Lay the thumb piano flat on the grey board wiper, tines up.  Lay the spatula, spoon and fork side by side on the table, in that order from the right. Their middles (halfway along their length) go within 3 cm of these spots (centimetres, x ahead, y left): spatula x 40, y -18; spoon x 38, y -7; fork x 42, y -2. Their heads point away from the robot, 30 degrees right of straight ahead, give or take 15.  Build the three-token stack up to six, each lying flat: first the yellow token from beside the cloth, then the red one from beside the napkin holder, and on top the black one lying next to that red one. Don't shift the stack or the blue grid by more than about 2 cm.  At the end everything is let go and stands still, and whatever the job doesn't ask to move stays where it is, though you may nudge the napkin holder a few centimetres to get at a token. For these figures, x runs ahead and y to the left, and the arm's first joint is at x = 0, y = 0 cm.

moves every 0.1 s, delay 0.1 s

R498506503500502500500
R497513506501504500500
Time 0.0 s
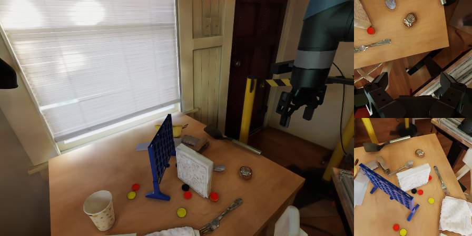C527 R581567358501600500593499537085

R493529513502509501500
R491544518503513501500
R487562526504518501500
R484575532505522501500
R482585536505525501500
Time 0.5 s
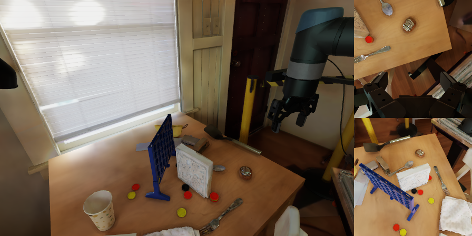C527 R579574362500600502595499530085

R481590538506527501500
R481593539506528501500
R481595539506529500500
R481595538506529500500
R481595538506529499500
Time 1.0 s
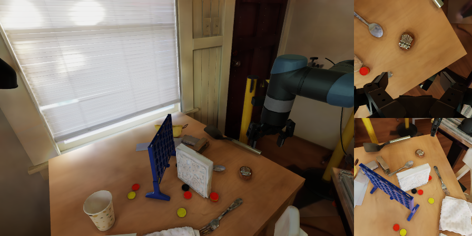C527 R572599374500600509600500503085

R483588534506526499500
R485582531506524499500
R489566524504519499500
R492552518503515499500
R495535510502510499500
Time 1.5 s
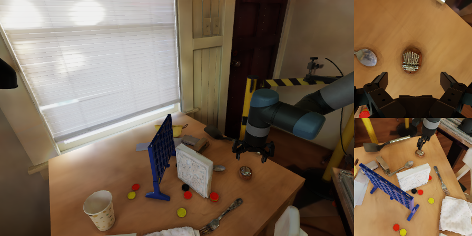C527 R566627386504599515596500474085

R498522505501506499500
R499512501
R500506500
R500503499
R501502499
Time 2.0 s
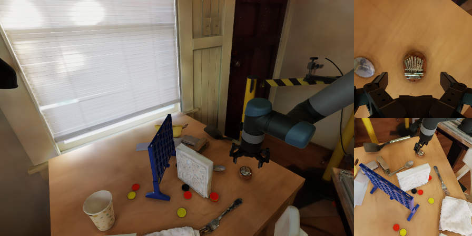C527 R565633388505598517594500467085

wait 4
R501509500
R502517501500501500500
R503526502
R503531504
R503530504
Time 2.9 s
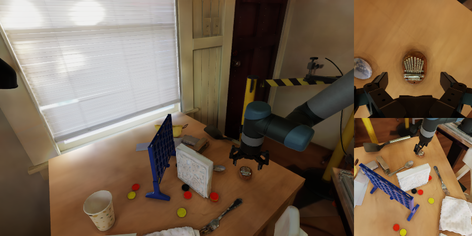C527 R565637388506598517594500467085

R503526504
R503521503
R502516503
R502511502
R502507501
